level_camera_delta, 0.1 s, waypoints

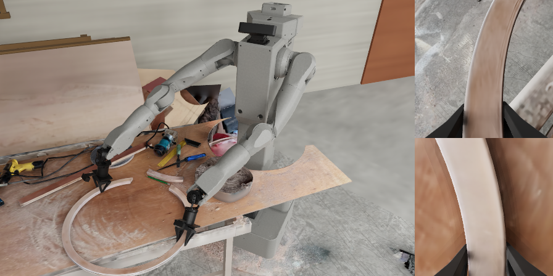R -563 1305 1434, -23 96 -18, -63 -1 77, 35. L -114 1311 1087, -29 75 -59, -90 1 44, 35. Base. Head 8 58. Camera 1320, 0 56 83, 100 0 0

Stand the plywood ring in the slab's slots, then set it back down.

R498500501500501502539 L498500505501500500539 B500500500 E500499
